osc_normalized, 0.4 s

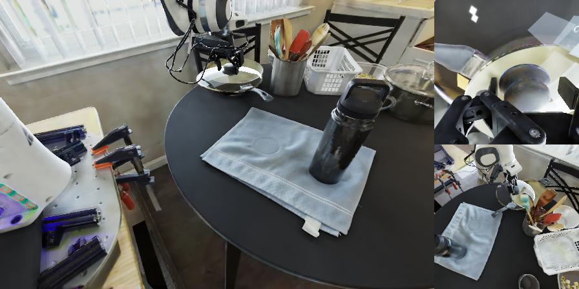R 642 300 111, 24 12 -96, -48 88 -1, 76. Camera 210 -402 481, 33 65 -69, 87 -49 -4

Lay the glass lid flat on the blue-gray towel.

[-0.003, -0.007, -0.007, 0.000, 0.002, -0.011, 0.19]
